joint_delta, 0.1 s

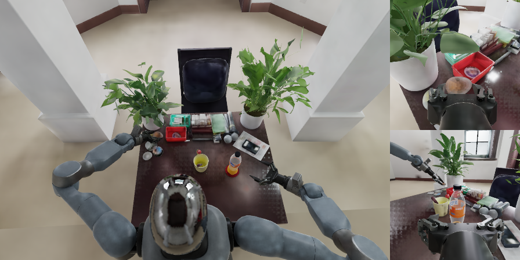R joints 35 -18 -101 98 65 25 -47, 357 -367 202, 61 72 -34, 76 -65 0, 102. L joints -23 -41 83 -76 -82 14 12, 664 193 100, 54 -47 -70, -66 -75 0, 69. Camera -92 -40 1299, 55 -1 -84, -5 -100 -2

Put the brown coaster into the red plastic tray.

R500500500500500500500501 L519479458455457545399484
